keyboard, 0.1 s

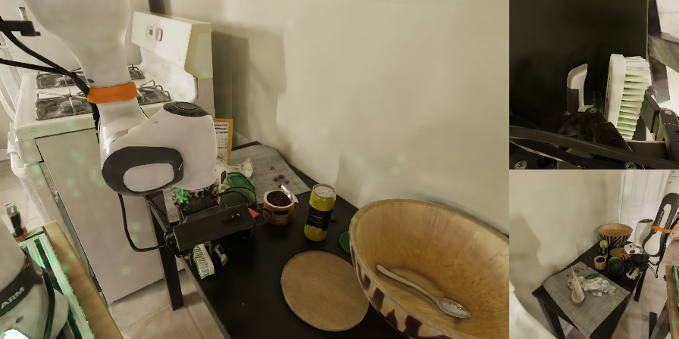R -98 488 403, 1 100 1, -89 1 -46, 43. Camera 512, 2 53 85, 100 -4 0

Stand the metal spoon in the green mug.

> d2 r14 s1 e1 x1
